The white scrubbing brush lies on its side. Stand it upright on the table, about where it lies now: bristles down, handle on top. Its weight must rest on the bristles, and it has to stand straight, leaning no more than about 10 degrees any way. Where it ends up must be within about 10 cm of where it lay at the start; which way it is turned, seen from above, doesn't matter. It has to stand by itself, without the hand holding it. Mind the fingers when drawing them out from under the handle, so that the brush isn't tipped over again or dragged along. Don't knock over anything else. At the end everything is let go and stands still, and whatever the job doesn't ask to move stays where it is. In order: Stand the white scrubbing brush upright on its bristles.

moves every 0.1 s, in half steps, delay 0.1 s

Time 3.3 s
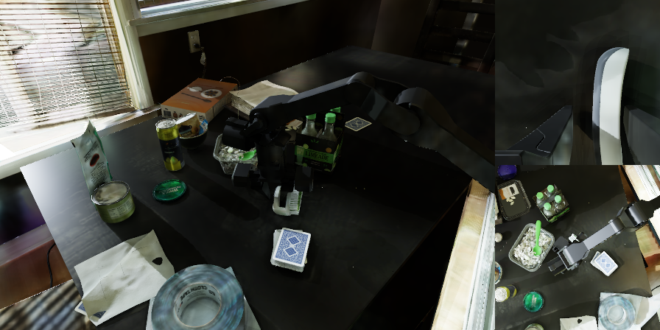C536 R513632392510599513597493477028

hold
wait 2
R501500498498500499492
R501502498498500499492
R500500500500500500488
R499500502502500501489
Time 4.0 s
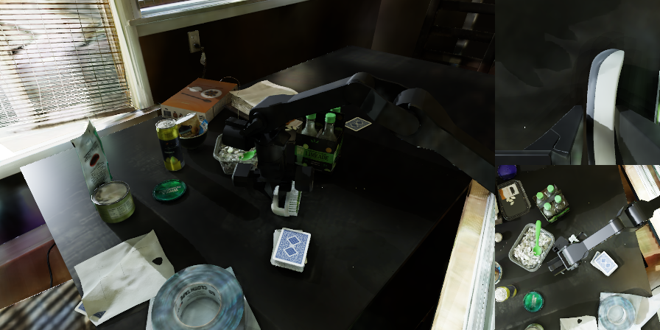C536 R513632392511599512597493477016

R500500500500500500490
R501500498498500499491
R502500501500500500495
R500500500500500500495
R501488498501502503495
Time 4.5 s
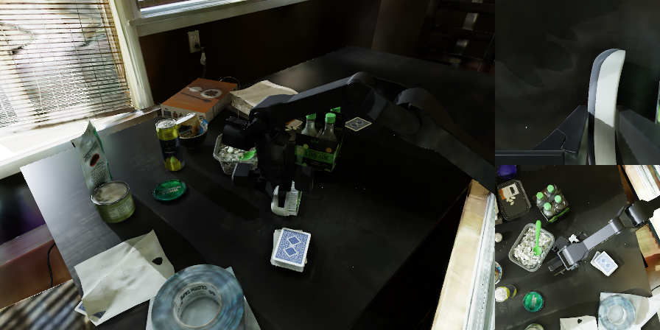C536 R513631392510599512597493477013

R497470501503502506490
R499446502516508525490
R500426504528516545490
R501426507534520559490
R502434508532520563490
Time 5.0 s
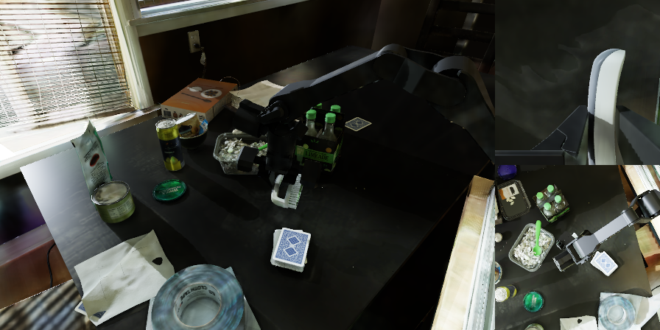C536 R513621392491596525594516470013

R507450508531520564490
R505460507529520565490
R505480507528520567490
R505492507525518568490
R506516506521514559490
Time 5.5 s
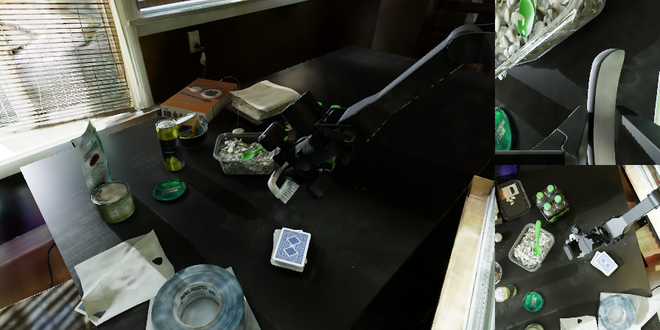C536 R513612394450569553563570468013

R503530504517510550490
R502532501510506528490
R500522500505504512490
R500516500
R500516500
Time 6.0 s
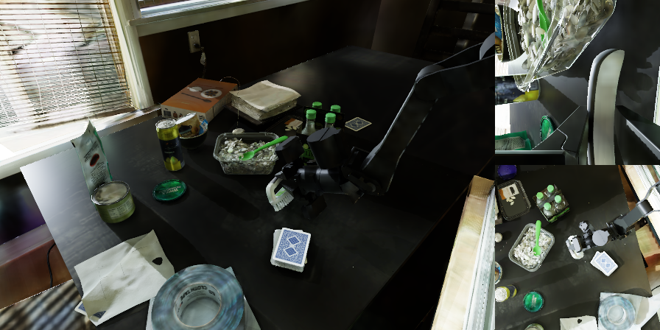C536 R513618395438547563538588473012

R500508500
hold
hold
hold
R509502496498500499536
R516500488500498500536
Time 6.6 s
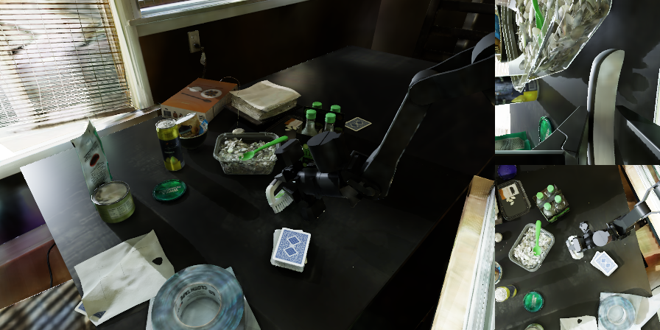C536 R513619395438546563538588473015

R525502484500500500530
R526498482500500500509
R533494477
R539488473
R547482466
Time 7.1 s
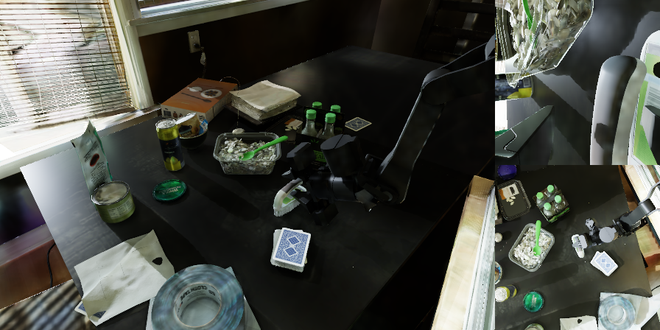C536 R520619390438547563539588473048

R554478463
R546464468
R538450475
R525456484
R517468489
